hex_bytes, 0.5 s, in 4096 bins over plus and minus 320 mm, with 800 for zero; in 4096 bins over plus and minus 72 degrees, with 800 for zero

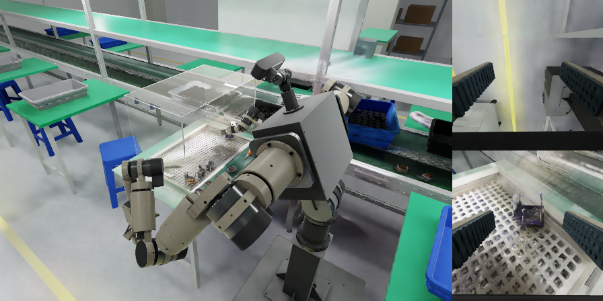R 25 841 1427, -20 57 79, 97 0 24, 74. L -300 832 652, 2 100 -2, 58 1 82, 75. Camera 923, 0 56 83, 100 0 0

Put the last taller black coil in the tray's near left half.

7F580186E80681F80204C800800800800800800009
